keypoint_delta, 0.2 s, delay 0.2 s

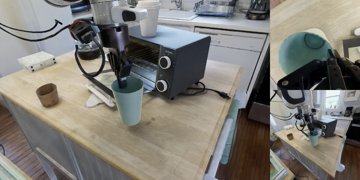R -50 262 451, 6 99 -9, -45 11 88, 4. Camera 406, -2 54 84, 100 4 0

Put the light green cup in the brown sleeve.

R499492500496500500500500492
